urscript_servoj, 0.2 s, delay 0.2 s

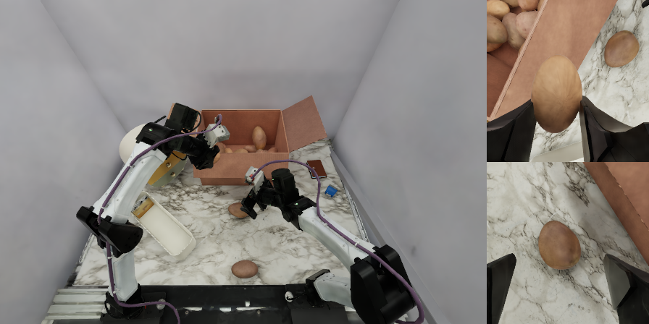R joints 23 75 45 -2 -30 -21, 311 -96 159, 48 75 -46, 85 -53 3, 92. L joints -29 118 136 -70 18 31, 407 44 282, 36 -54 -76, -90 -43 -12, 41. Camera -59 -59 851, 62 -3 -78, -5 -100 0
servoj([0.3987, 1.3149, 0.7772, -0.0426, -0.5312, -0.3703]) # right
rq_move(1) # right
servoj([-0.5093, 2.0585, 2.3671, -1.2190, 0.3181, 0.5406]) # left
rq_move(140) # left

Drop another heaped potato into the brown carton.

servoj([0.4098, 1.4170, 0.6935, 0.0665, -0.5672, -0.3873]) # right
rq_move(0) # right
servoj([-0.5076, 2.0453, 2.3554, -1.1922, 0.3248, 0.5398]) # left
rq_move(255) # left
